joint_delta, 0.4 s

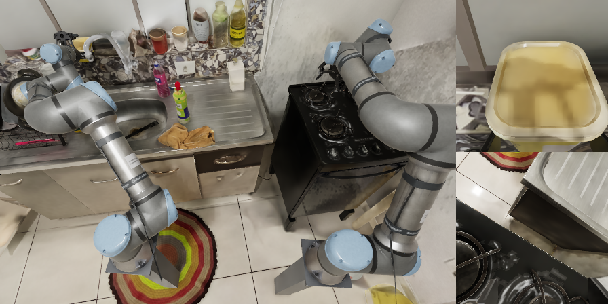R joints -90 -119 -71 -77 111 -134, 707 -390 398, 5 35 -93, 70 65 29, 88. L joints -50 -145 -55 -20 67 18, 893 811 364, 79 17 -59, 21 -98 0, 88. Camera -193 4 1159, 56 2 -83, 6 -100 1

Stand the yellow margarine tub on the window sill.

L525618361513481517500
